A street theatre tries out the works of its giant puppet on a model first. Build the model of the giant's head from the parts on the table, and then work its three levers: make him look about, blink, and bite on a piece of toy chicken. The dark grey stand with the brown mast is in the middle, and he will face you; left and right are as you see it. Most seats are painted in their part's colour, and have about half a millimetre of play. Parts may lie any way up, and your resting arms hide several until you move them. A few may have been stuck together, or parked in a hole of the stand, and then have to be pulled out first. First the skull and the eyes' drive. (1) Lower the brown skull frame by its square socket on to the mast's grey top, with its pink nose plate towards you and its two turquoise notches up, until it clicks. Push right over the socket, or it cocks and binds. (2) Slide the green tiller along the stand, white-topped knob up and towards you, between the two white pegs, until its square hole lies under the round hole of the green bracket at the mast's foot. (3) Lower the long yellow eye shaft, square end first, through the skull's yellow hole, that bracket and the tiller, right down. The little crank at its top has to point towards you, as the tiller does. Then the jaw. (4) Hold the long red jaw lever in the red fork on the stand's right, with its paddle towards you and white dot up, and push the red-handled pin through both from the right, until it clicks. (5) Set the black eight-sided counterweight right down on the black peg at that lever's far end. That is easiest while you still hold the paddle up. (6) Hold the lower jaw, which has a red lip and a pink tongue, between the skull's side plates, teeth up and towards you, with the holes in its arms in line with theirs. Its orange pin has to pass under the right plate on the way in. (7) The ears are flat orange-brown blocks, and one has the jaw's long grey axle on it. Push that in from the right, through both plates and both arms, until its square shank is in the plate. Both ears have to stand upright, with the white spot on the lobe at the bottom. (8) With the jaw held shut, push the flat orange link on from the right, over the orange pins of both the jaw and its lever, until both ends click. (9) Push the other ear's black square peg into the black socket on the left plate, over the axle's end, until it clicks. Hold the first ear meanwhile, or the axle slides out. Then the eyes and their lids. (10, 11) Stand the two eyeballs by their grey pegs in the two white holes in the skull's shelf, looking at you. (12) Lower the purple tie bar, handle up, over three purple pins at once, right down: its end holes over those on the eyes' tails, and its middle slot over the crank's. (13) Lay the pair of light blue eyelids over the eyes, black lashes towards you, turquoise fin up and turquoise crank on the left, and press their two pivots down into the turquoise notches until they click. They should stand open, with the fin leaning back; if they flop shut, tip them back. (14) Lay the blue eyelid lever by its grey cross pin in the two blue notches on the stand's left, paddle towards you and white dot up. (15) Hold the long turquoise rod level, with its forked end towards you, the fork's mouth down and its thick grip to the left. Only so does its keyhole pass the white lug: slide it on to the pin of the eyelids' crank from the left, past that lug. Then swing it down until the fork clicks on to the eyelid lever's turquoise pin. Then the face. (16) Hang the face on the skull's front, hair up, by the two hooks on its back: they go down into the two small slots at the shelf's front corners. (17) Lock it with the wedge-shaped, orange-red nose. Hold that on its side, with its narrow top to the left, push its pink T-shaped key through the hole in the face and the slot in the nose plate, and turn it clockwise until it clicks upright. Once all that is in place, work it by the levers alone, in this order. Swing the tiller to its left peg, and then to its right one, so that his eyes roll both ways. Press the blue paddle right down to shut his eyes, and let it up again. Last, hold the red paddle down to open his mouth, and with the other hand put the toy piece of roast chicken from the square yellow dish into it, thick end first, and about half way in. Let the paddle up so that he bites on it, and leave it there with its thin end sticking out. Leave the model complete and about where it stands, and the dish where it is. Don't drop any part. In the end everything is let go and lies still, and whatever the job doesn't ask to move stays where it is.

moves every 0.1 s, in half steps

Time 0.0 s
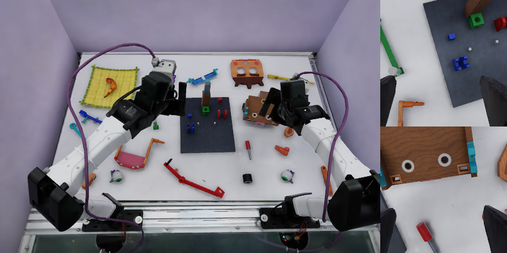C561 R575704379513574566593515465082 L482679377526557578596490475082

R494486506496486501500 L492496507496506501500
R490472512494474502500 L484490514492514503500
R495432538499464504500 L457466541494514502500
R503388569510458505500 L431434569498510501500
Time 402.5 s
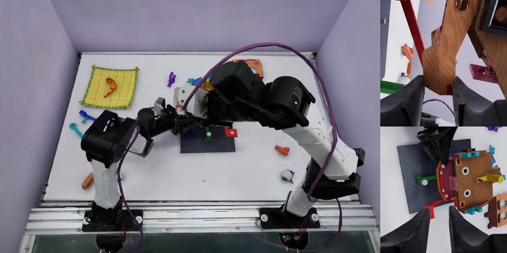C561 R507646344442571541508455589018 L504714380586511550500402521027

L501488502515500501490
L501484502517498500490
L501482502519498500490
L501480502521498499490
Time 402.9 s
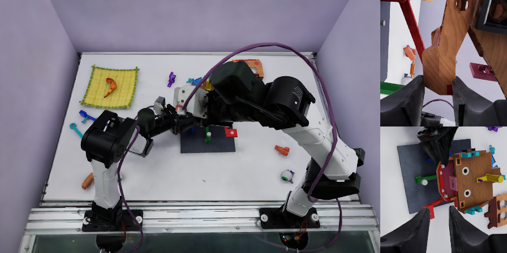C561 R507646344442571541508455589018 L504713380586510550501401517027

L499480504521498499490
L499480504521498499490
L499482504520498497490
L499484504518498498490
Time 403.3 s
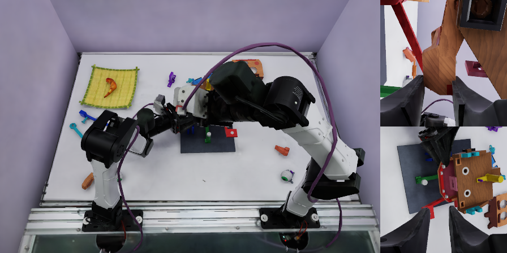C561 R507646344442571541508455589018 L504711380586507550501401511027

L499488504516498498490
L499488503513498500490
L499488503510498499490
L499490503508498499490
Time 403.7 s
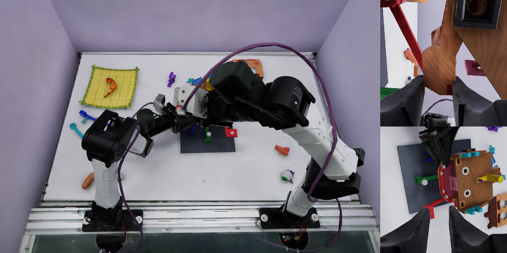C561 R507646344442571541508455589018 L504711381586505551501400508027

L499490503508498497490
L499492503508498497490
L499494503
hold
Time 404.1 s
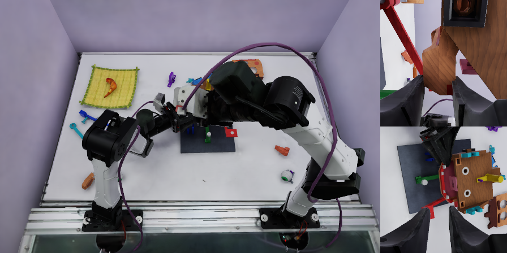C561 R507646344442571541508455589018 L504710381586502551500400504027

hold
hold
hold
L500504500
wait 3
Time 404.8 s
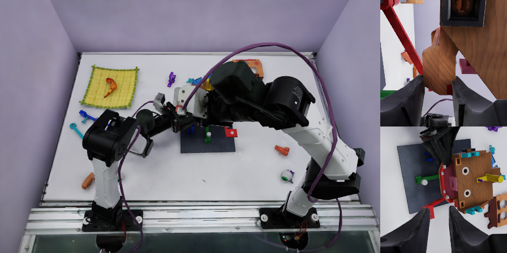C561 R507646344442571541508455589018 L504710381586502551500400503027

R507512514485518505516
R513526529472536510516
R531542570456560514512
R545554601447580517500
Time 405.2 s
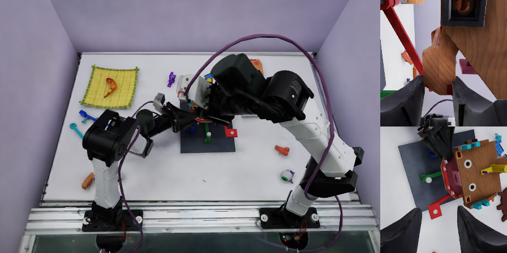C561 R509649351446572543524465590033 L504710381586502551500400504027

R562560618439592520500
R572564617438596522500
R584562604437596527500
R592560597439596530500
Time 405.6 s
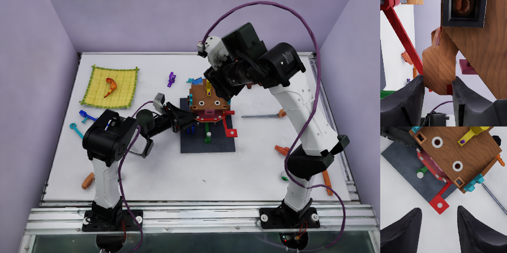C561 R521657373460579547568491573033 L504710381586502551500400504027

R602556589440596534500
R607552585443598537500
R613554578444598539500
R615556571447598540500
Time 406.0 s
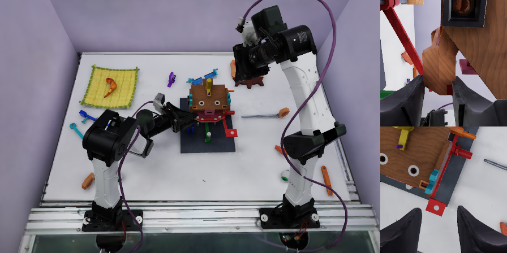C561 R540665390470584546594517531033 L504710381586502551500400504027

R617566564445596541500
R616576558444596539500
R612590547440592541500
R610600539438592539500
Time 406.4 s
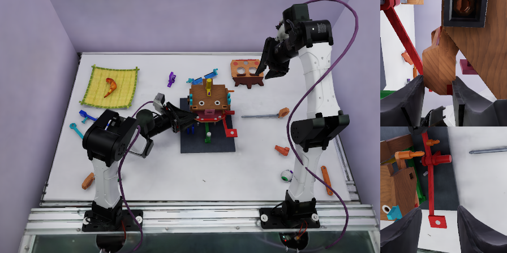C561 R560676403476589539592534479033 L504710381586502551500400504027

R606612522434590541500
R603626508429590540500
R599638492426590542500
R596640489428590541500
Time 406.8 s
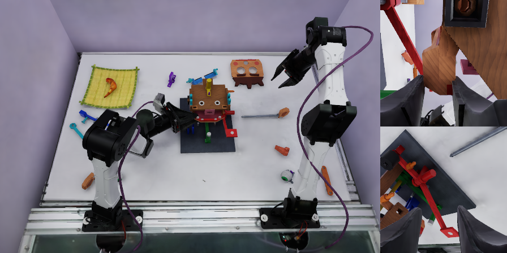C561 R579693406474594522566534433033 L504710381586502551500400504027

R597638480429590540500
R596634472431588540500
R586622461434582536500
R577610453440576534500
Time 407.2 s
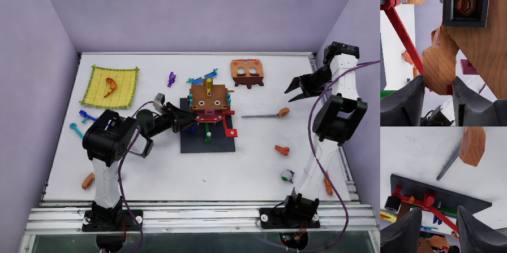C561 R597713403466594507527517405033 L504710381586502551500400504027

R550584456451560528500
R530562459460546525500
R507534472471528519500
R492520477478518514500
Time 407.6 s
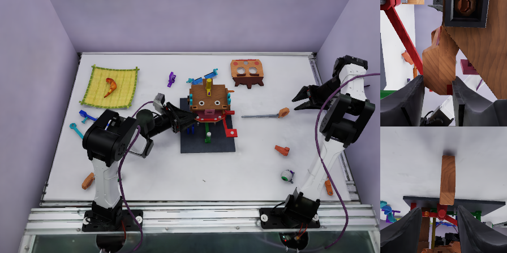C561 R604722401460592503506506400033 L504710381586502551500400504027

R484512478481510513500
R484508478484508510500
R486506478484506510500
R485508476484506510500
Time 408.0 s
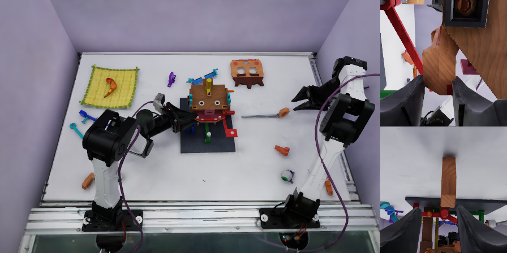C561 R604722401459591503503505400033 L504710381586502551500400504027

R486504478486506509500
R488504479486504509500
R492500484489502506500
R497496491495500504500
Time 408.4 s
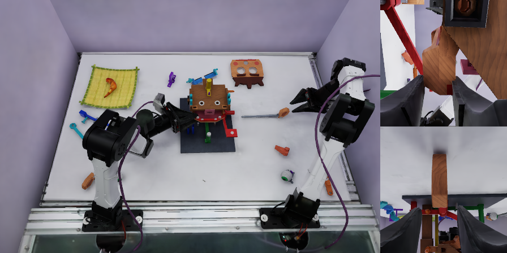C561 R602723398456590499501499400033 L504710381586502551500400504027

R501498496
hold
R503500503
R503500503
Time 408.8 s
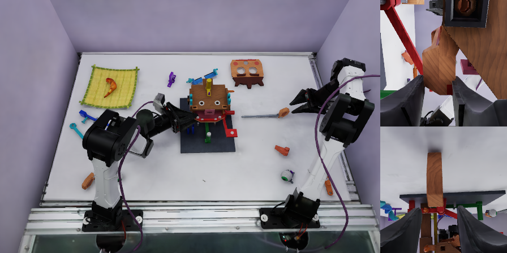C561 R602723397455589497501497400033 L504710381586502551500400504027

R504500505
R504496505
R504496505
R504496505
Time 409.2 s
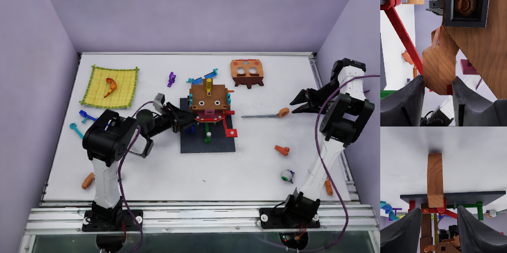C561 R602723398455589497501498400033 L504710381586502551500400504027

R503498503
hold
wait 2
R494516506502500499500
R488530513504500499500
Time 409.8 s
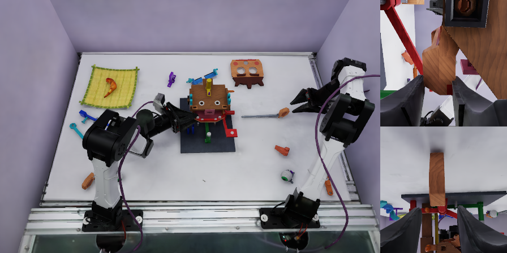C561 R602723398455589498501499400033 L504710381586502551500400504027

R481542511
R473550508
R476538504
R476528509503500501500
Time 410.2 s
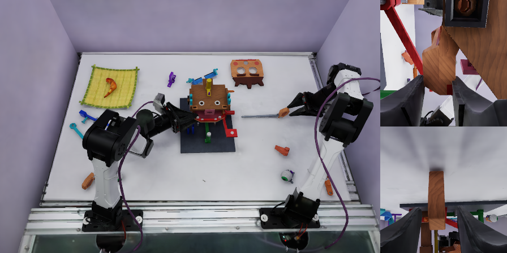C561 R601729398455589498501498400033 L504710381586502551500400504027

R476522511
R477522506
R477522502
R477518502
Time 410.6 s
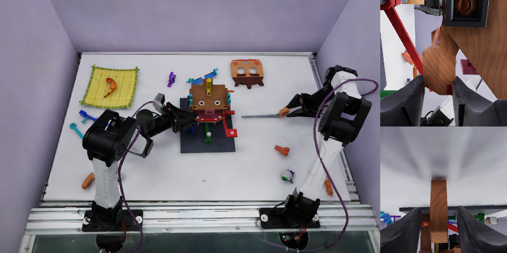C561 R600732398454589498502499400033 L504710381586502551500400504027

R479514501
R478516499500502500500
R478514497
R479506501
